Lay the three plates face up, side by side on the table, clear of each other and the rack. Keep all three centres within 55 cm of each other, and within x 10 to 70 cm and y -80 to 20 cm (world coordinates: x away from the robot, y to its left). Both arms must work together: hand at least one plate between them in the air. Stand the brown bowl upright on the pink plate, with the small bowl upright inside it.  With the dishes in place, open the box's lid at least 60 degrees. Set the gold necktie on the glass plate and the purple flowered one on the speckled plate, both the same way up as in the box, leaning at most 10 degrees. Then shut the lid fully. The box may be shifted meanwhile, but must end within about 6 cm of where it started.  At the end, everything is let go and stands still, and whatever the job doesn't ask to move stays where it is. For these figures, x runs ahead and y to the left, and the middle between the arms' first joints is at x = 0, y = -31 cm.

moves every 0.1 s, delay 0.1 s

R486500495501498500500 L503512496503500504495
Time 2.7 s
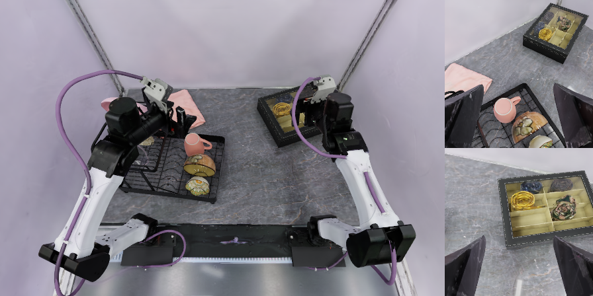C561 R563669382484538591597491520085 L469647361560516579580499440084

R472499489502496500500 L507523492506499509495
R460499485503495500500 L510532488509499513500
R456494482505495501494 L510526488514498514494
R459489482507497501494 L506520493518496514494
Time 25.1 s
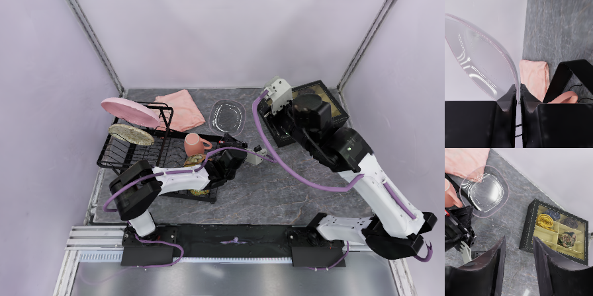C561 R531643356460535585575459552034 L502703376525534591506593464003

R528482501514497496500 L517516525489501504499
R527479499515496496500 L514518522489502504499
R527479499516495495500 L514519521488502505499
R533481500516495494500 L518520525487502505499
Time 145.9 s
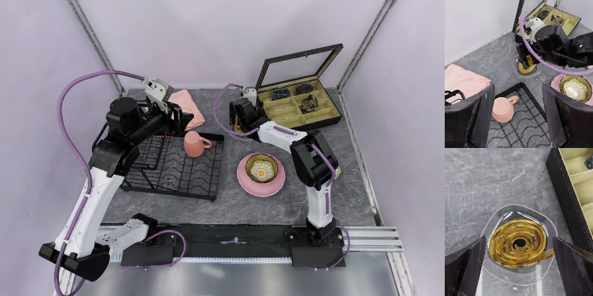C561 R517713412500552585600495503084 L470647361561515578579498439056

R543480506495489499500
R546492508494488498500
R541496505495487498500
R536498504496486499500
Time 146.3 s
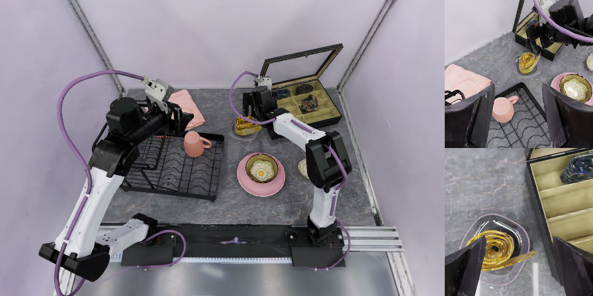C561 R533709417498556583600495506084 L470647361561515578579498439056

R520496500497487500500
R521494501498488500500
R523493502499489500500
R531494505500489500500
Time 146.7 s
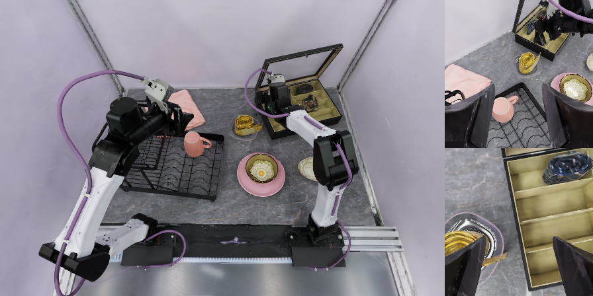C561 R543712419493559580599495513084 L470647361561515578579498439056

R523493503500491501500
R527494504500492501500
R526496504500491501500
R529498506500490500500
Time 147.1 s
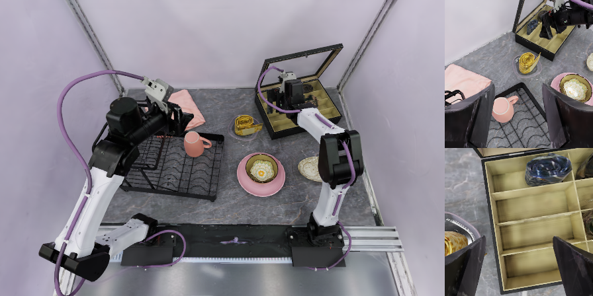C561 R555712422491560580599495515084 L470647361561515578579498439056

R520498505500491500500
R525499507500492500500
R525501510500491500500
R530503513500490501500
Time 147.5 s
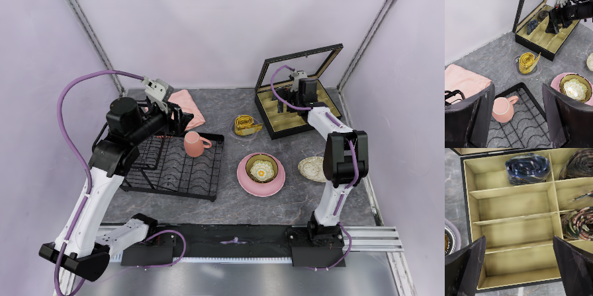C561 R565712423488560579598495518084 L470647361561515578579498439056

R521505510499491501500
R525507509499492501500
R524507509499492500500
R526505512499491501500
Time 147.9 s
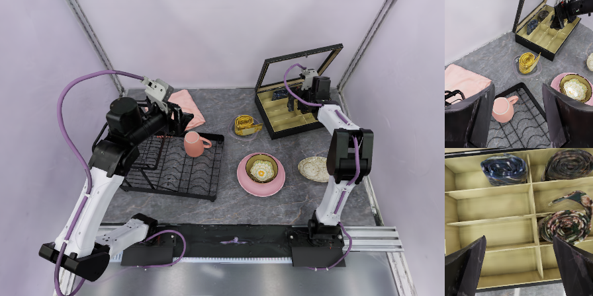C561 R576713426487560579598495520084 L470647361561515578579498439056

R520505510500492501500
R521506507499493501500
R515506505499493501500
R511504507500493501500
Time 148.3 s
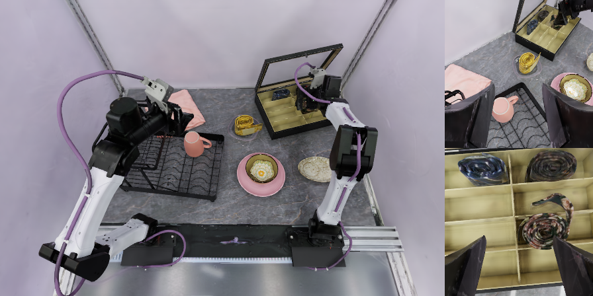C561 R586715429486561578598495521084 L470647361561515578579498439056

R508503507500493501500
R507503505500494501500
R507502504500494501500
R505502504500494501500
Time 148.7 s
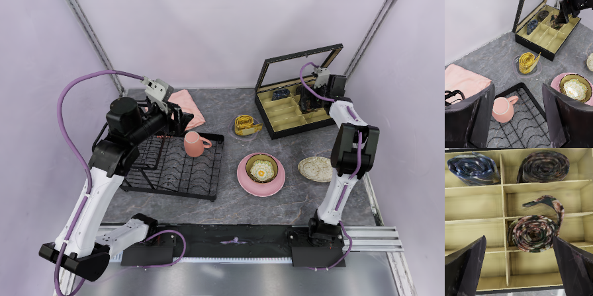C561 R589716430484561578597495523084 L470647361561515578579498439056

R504502504500494501500
R504503504499495501500
R504503503499495502500
R501503503499495502500
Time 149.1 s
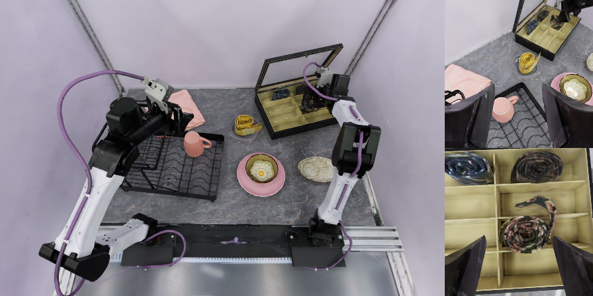C561 R592716431484561578597495524084 L470647361561515578579498439056

R499502502500495502500
R496502501500495502500
R495501501500495502500
R495501501500496502500
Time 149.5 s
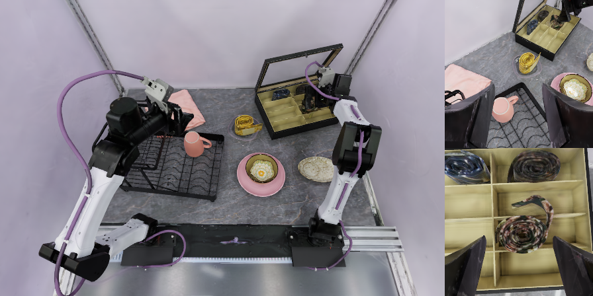C561 R593716431483561577597495525084 L470647361561515578579498439056

R496501501500496501500
R497501501500497501500
R498501501
hold
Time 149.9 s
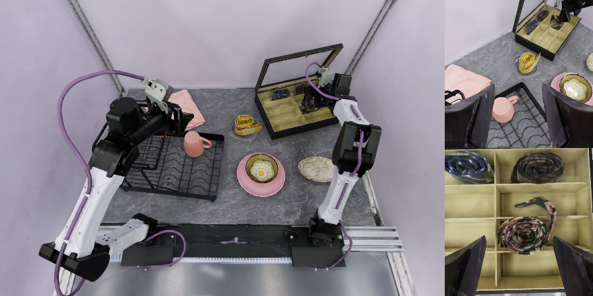C561 R592716431480561577596496528084 L470647361561515578579498439056

hold
hold
hold
R504507505
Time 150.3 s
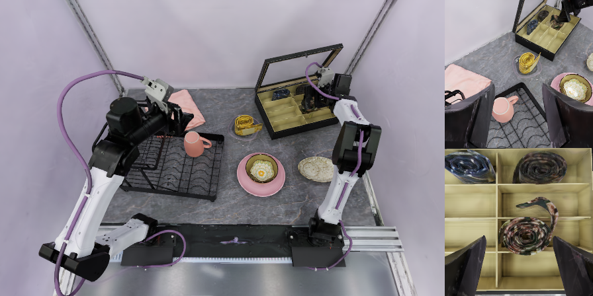C561 R592716431480561577596496528084 L470647361561515578579498439056

R507515510
R508516511
R507515509
R504510507
R501505508503500499500
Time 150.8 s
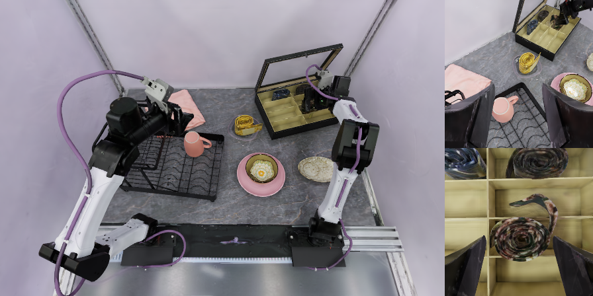C561 R594724433480564574596498528084 L470647361561515578579498439056

R500507509504500499500
R500511508504500499500
R499512507503500499500
R499510505
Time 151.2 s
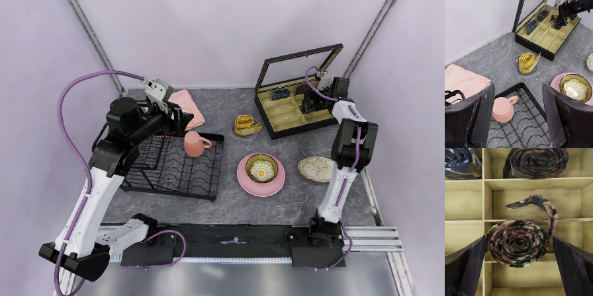C561 R594726435480562576596497528084 L470647361561515578579498439056

R498511503
R498512502
R497513501
R497515500
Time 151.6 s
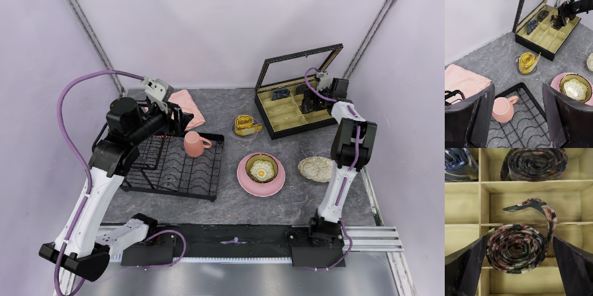C561 R594727436480561576596497528084 L470647361561515578579498439056

R497517500
R497514500
R497512499
R497508499
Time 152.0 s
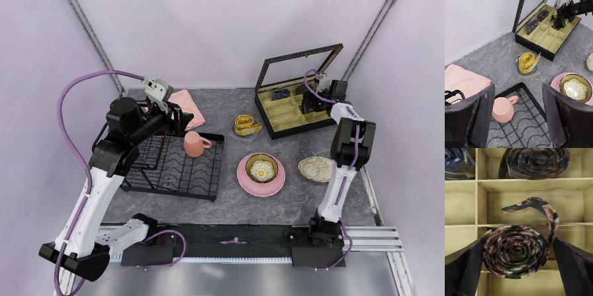C561 R594730436480562576596497528084 L470647361561515578579498439056

R498506499
R498506499
R498506499
R498506499
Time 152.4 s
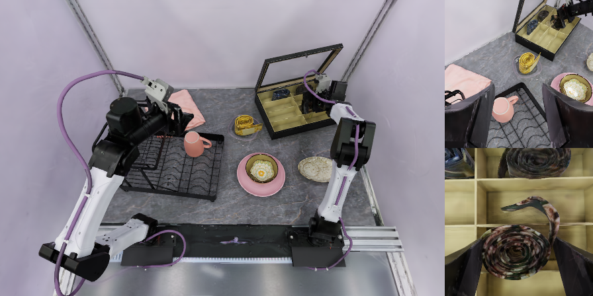C561 R594731436480561576596497528084 L470647361561515578579498439056

R499503499
hold
hold
R501500500500500500474
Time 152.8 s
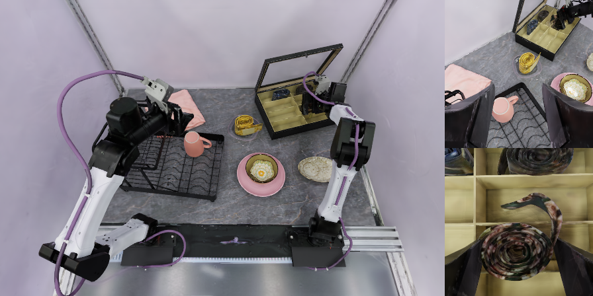C561 R594732435480561577596497528084 L470647361561515578579498439056

R501500500500500500474
R501500500500500500481
hold
hold
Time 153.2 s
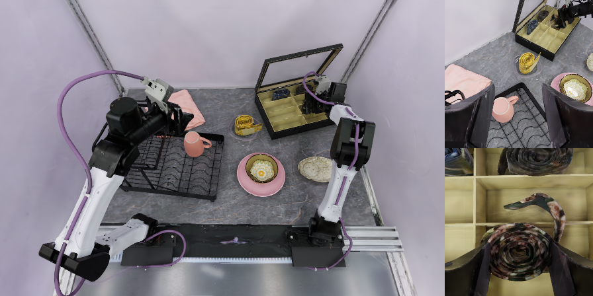C561 R594732435480561577596496528061 L470647361561515578579498439056

hold
hold
R500495500500500500479
R500491500500500500479
R499478499500500500481
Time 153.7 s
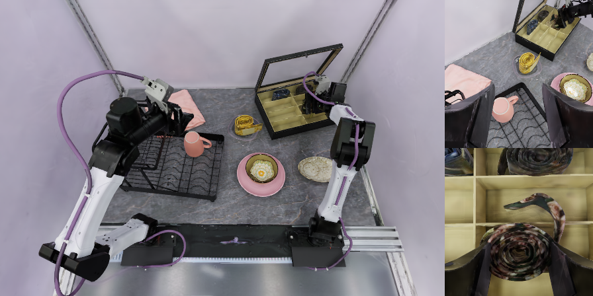C561 R594732435480561577596496528060 L470647361561515578579498439056

R500466499500500500481
R500451498500500500481
R500437497
R501426491
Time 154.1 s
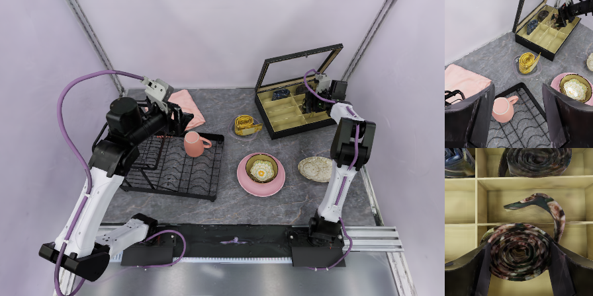C561 R594728436480563575596498528060 L470647361561515578579498439056

R501415485
R501426485503500499490
R500444472
R502463461
